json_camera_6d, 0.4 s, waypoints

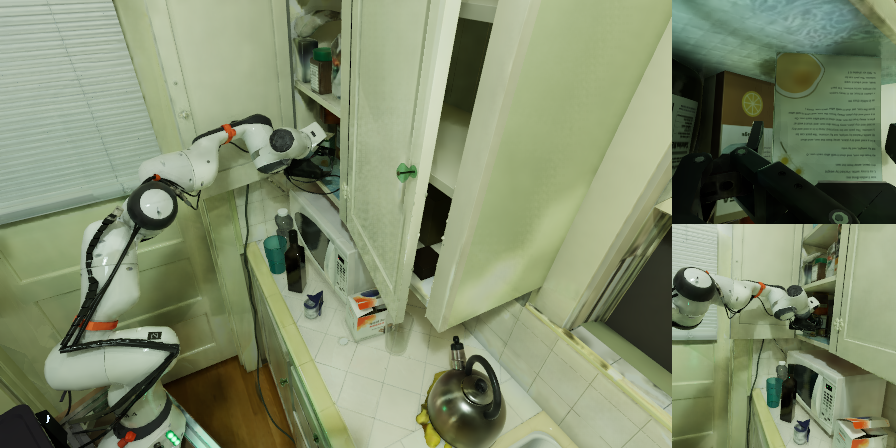R -62 -269 1355, 27 -9 96, -95 -19 25, 88. Camera 1006, 1 -81 -59
{"arm": {"position": [-0.062, -0.269, 1.355], "rotation": [-0.156, 0.978, 0.137, -0.950, -0.187, 0.252], "gripper": 0.088}}

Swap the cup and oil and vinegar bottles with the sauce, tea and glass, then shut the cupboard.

{"arm": {"position": [-0.090, -0.232, 1.294], "rotation": [-0.161, 0.966, 0.201, -0.963, -0.198, 0.182], "gripper": 0.084}}
